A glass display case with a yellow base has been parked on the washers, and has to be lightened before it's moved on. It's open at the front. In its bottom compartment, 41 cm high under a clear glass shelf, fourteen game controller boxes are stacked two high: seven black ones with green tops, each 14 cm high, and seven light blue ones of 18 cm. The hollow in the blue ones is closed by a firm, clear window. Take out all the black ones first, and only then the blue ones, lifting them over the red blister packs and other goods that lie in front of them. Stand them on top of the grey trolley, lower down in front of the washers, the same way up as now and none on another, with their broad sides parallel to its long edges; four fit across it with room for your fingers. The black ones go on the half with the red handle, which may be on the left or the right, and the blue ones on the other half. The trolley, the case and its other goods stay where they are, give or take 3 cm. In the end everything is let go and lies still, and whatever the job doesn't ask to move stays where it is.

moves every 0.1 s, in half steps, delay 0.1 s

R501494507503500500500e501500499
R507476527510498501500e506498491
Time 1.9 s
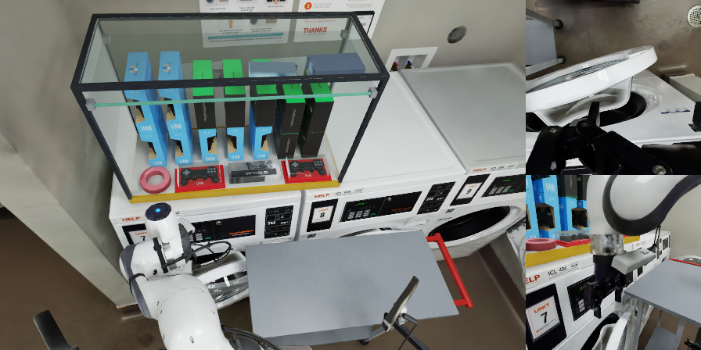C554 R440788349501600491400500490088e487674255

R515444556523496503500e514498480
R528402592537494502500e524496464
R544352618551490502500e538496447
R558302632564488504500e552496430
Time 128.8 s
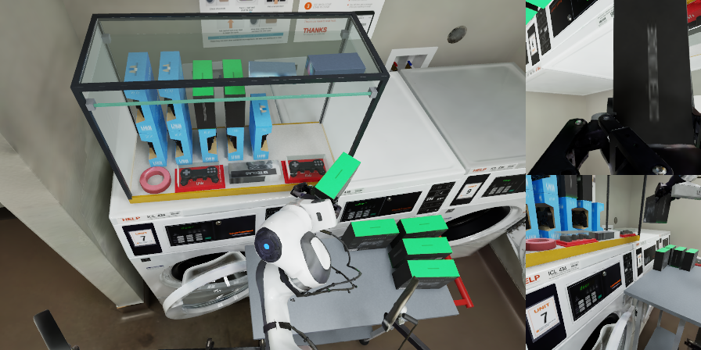C554 R556699377554549568423498563060e523686215

R557602444492544500490
R562608446492546500490
R562608448492544500490
R565614451493544499490
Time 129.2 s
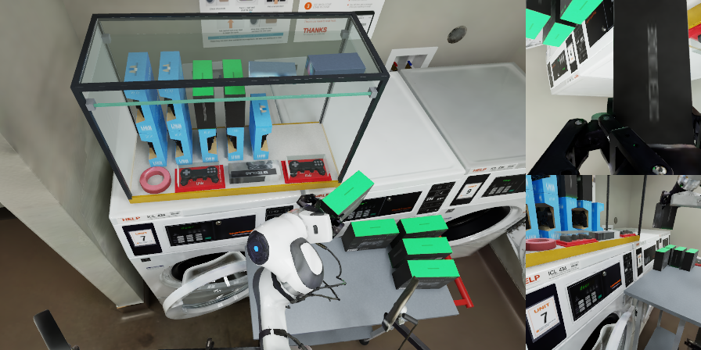C554 R563707369566548557436497577060e518686213

R567618454493544499490
R569618455493546499490
R570622460490546499490
R572624461490544499490
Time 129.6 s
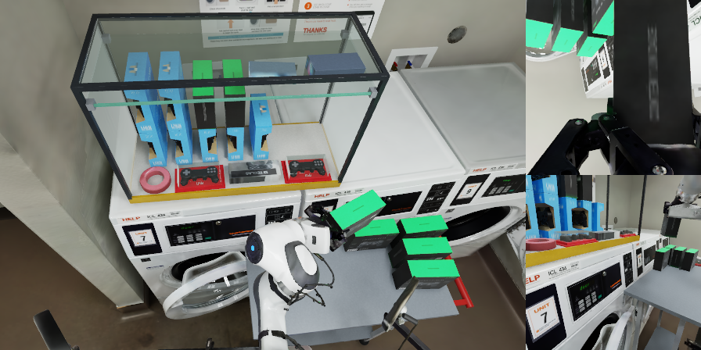C554 R570717363576548544451496587060e514684215

R573626463491544497490
R562608468490536499490
R563610473490534499490
R568614477489532500490
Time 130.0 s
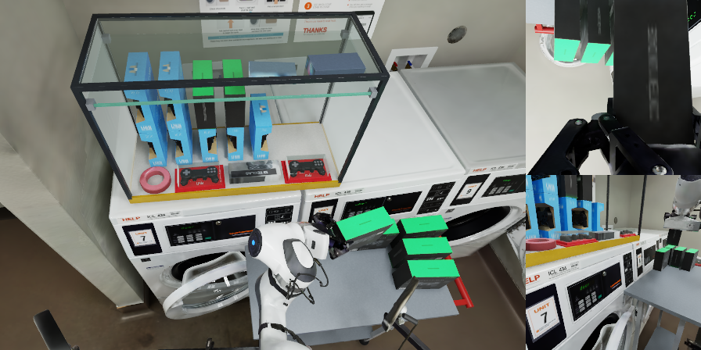C554 R577728360582547532466496594060e511680221

R575620478490532499490
R578626484489530500490
R579628491490528502490
R578624498490524502490
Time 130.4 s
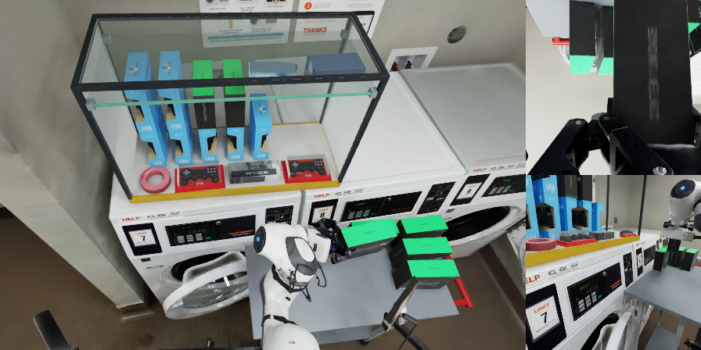C554 R583740359585548522476496597060e510677230

R579622502490520502490
R581620503490518502490
R575610501490518502490
R576608499490516502490
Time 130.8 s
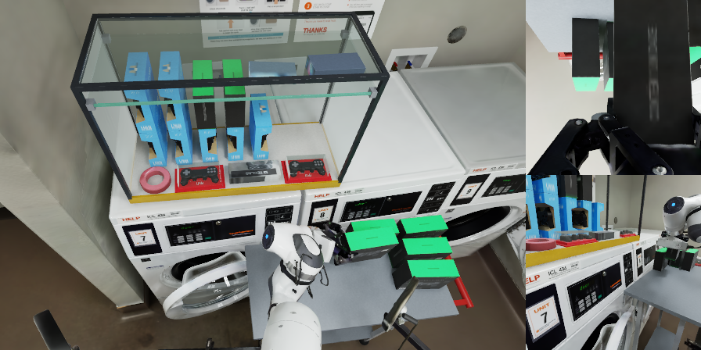C554 R590753361585550518482496598060e508675243

R576604499492516500490
R566586492492514500490
R566580489492514500490
R564574487492514500490
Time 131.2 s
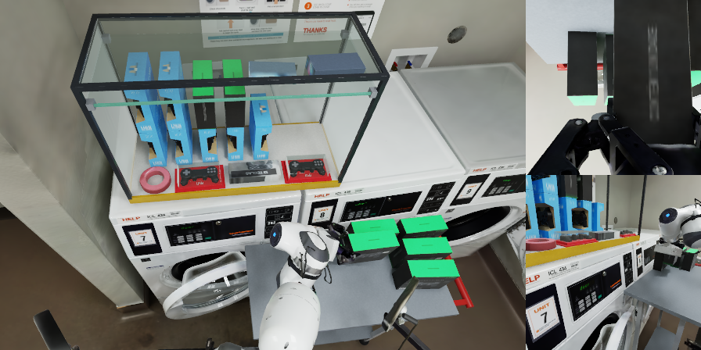C554 R595762365585551515484497599060e506675255

R558564481493514499490
R559564477493514499490
R558562475492512500490
R556560474493512501490
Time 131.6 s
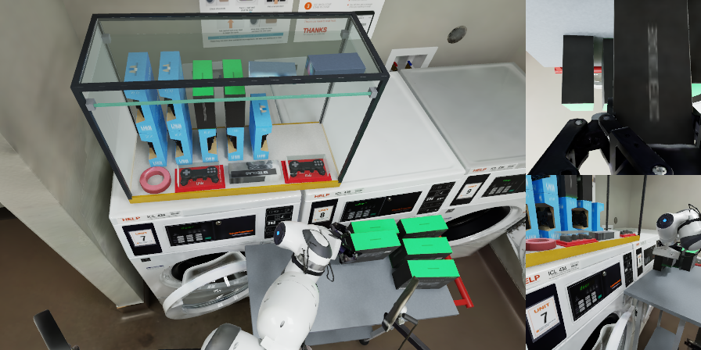C554 R599767368585551514485498599060e505676263

R553554471493512501490
R551552471494512500490
R549550470494512500490
R549550470494512500490
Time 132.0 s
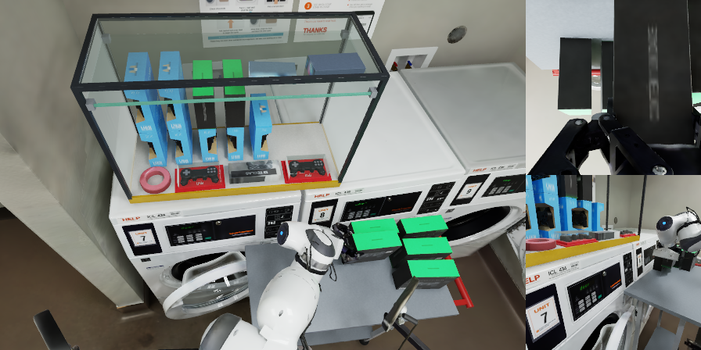C554 R601769369585551514485498599060e505677267

R551550471494512500490
R548548471494512500490
R544544470494512500490
R539540466494512500490
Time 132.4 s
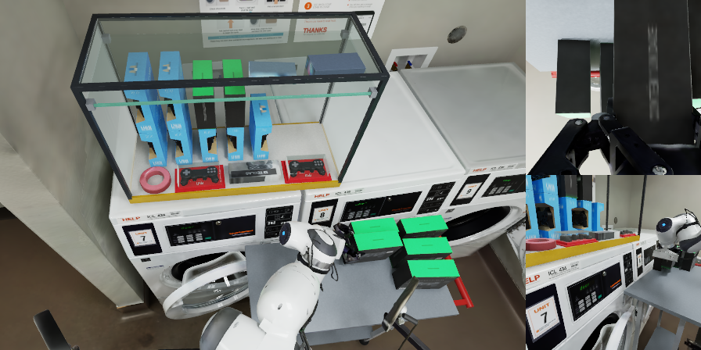C554 R603771370585551514485498599060e505677270

R538538464494512500490
R536538463494512500490
R536538463494512500490
R532536467494510500490
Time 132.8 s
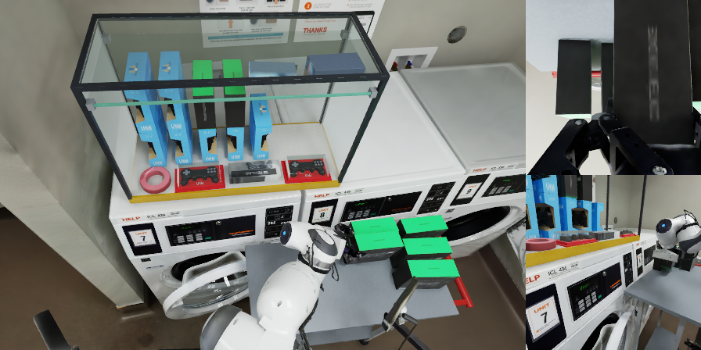C554 R604772369585551513486498599060e505678271

R521526479496508501490
R510514490
hold
R496496501
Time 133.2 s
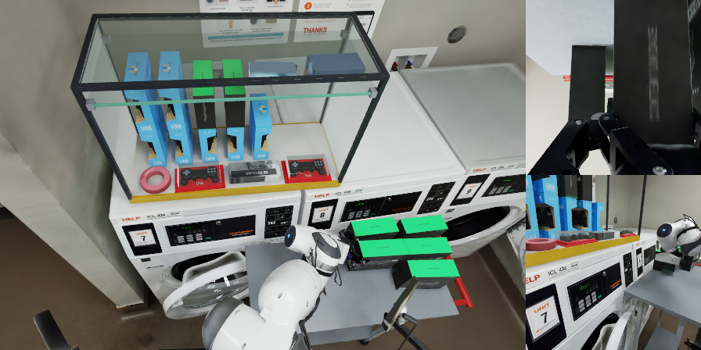C554 R608777365586551508490501599060e505679275

R494494500
R493496499
R493498499
R494498497
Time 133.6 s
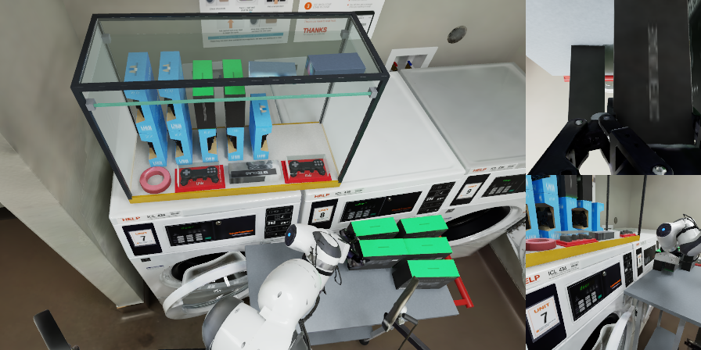C554 R609776365586551508491500600060e505679275

R494498497
R494498497
R496498496
R496498496
R497498494
R497498494
R497506494
R496516493
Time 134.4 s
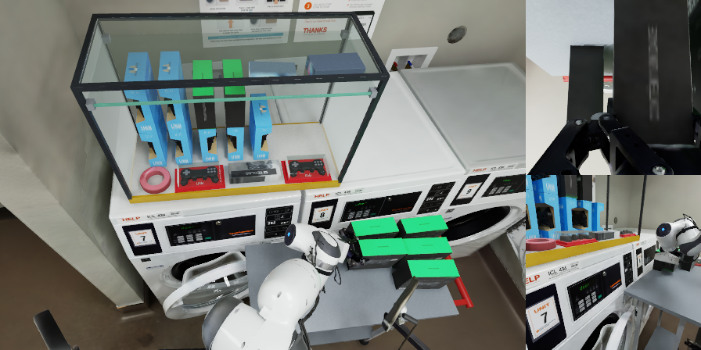C554 R608776366585551508490500600060e504679275

R497518494
R497522494
R499522499
R500524500
